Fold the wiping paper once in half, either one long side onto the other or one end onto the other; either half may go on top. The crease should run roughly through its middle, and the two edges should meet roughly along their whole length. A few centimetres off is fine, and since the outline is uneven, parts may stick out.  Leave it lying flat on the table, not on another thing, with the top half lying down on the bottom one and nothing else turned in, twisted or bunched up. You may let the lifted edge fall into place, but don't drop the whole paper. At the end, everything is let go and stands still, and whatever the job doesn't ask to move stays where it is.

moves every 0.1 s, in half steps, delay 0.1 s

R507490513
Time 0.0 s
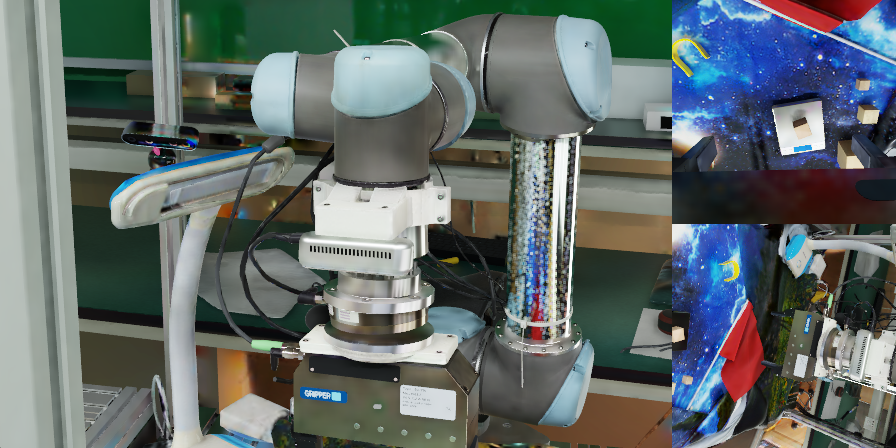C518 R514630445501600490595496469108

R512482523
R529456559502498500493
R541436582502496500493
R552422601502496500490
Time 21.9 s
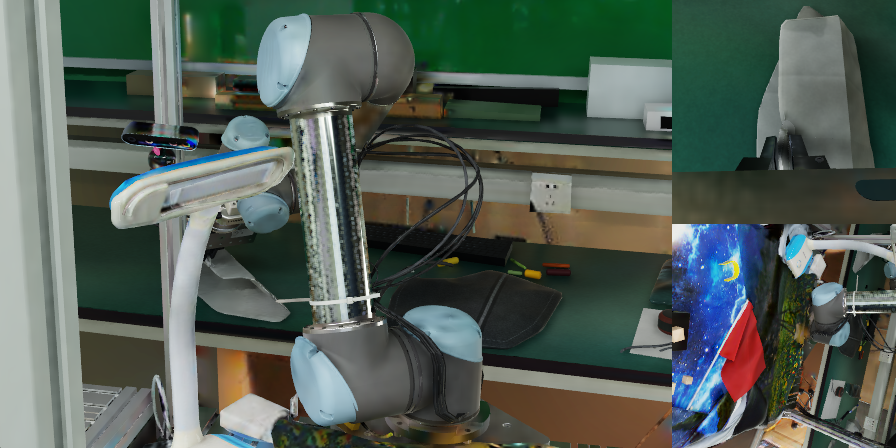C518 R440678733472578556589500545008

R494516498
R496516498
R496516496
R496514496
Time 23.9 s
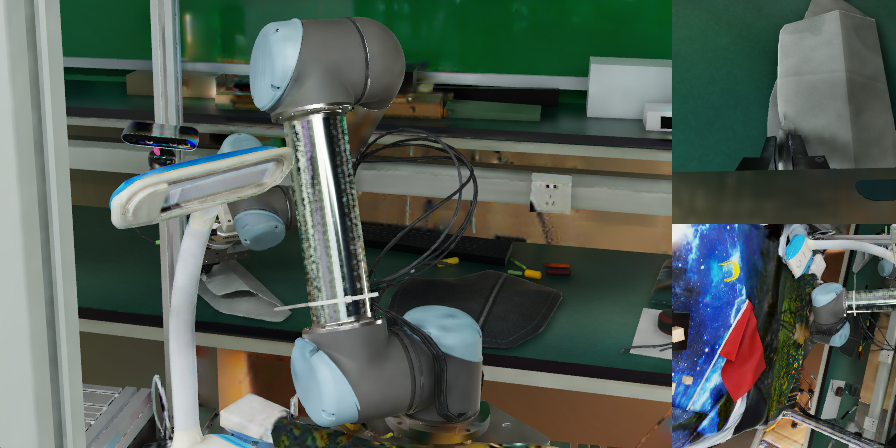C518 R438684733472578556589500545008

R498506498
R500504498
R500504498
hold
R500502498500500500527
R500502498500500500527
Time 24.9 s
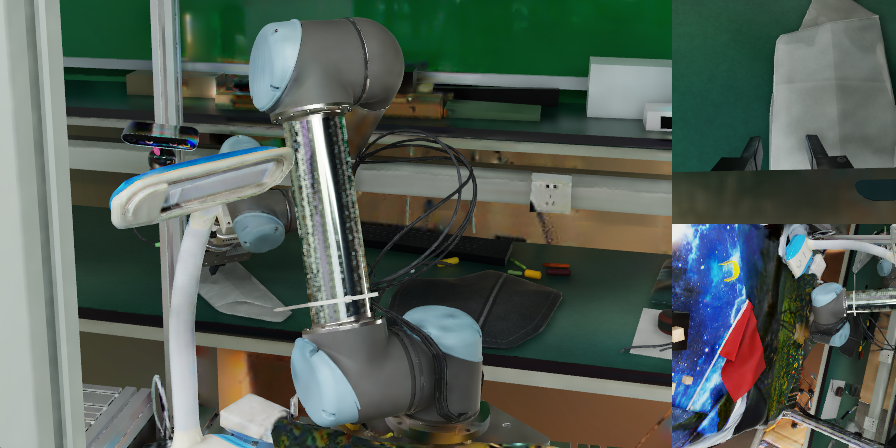C518 R438685732472578556589500545033

hold
R508488499498500500500
R516476495496500498500
R548450484486502495500
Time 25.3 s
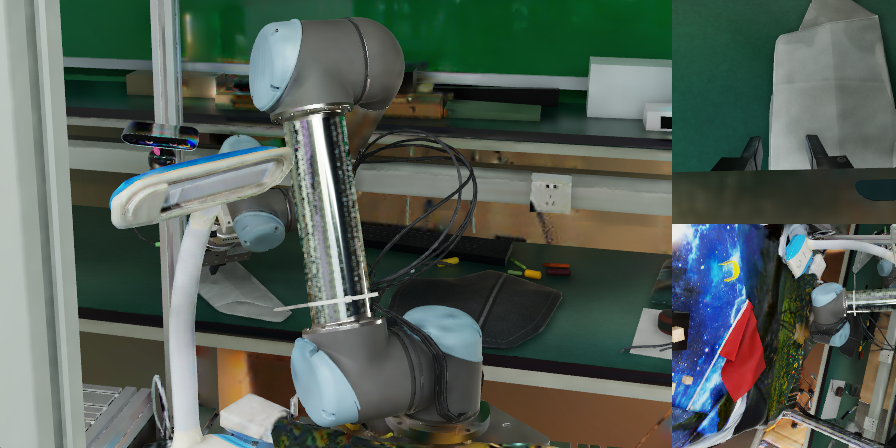C518 R439684732472579555589500545033

R570432478481504490500
R593424472477506490500
R593428470477506488500
R597432468475506490500
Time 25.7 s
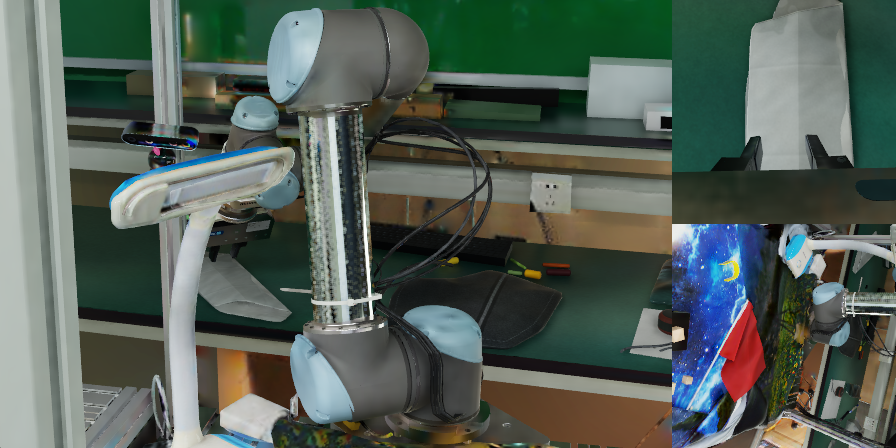C518 R453672727479587544591500542033

R595430470473504488500
R597432470475504490500
R595430470475504488500
R595432468475506488500
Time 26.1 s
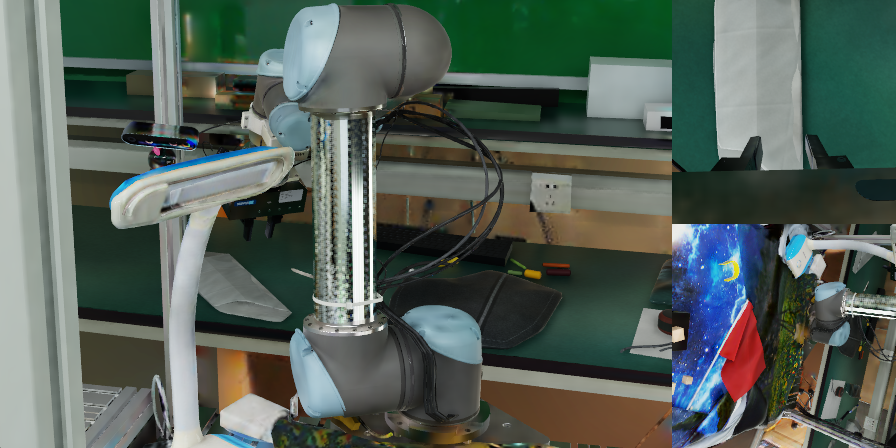C518 R470660721487595530592500539033

R595430468475506488500
R595428468475506490500
R595428470477504490500
R572444478483504491500
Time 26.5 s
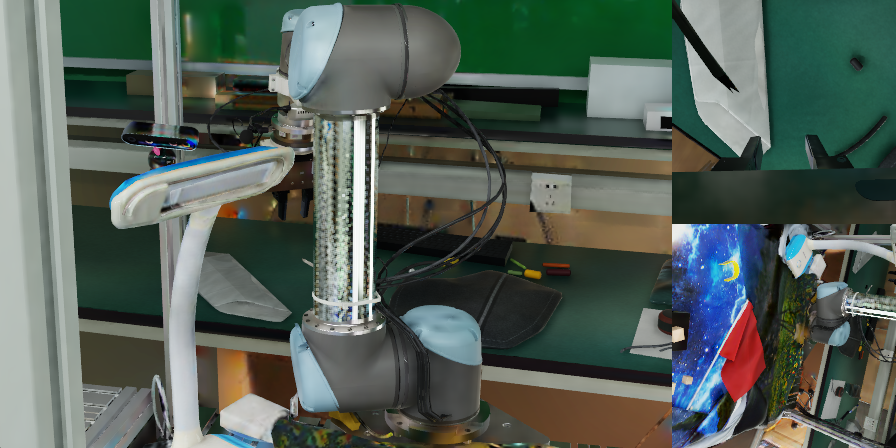C518 R487648716495599514593500536033

R550462484489502493500
R521482492494502498500
R510492497
hold
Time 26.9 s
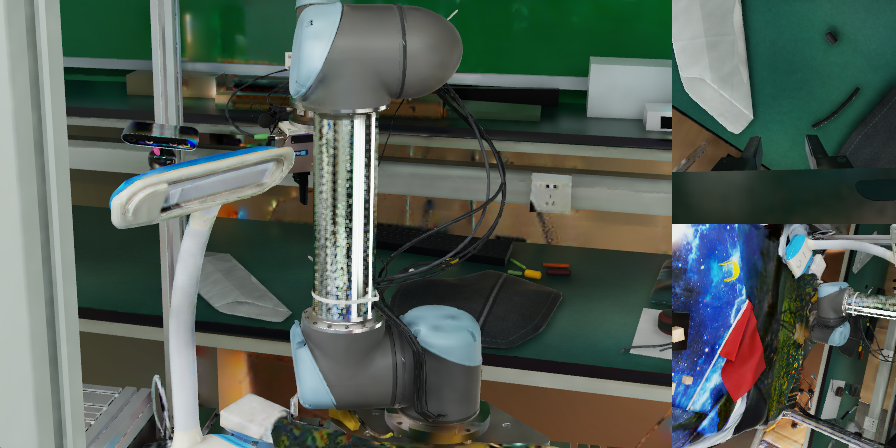C518 R493643714498600509594499535033

hold
hold
hold
hold
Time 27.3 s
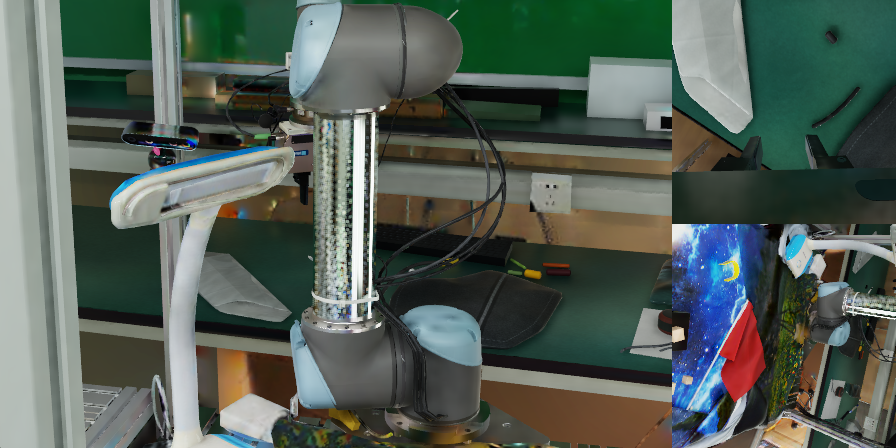C518 R493643714498600509594499535033

hold
hold
hold
hold
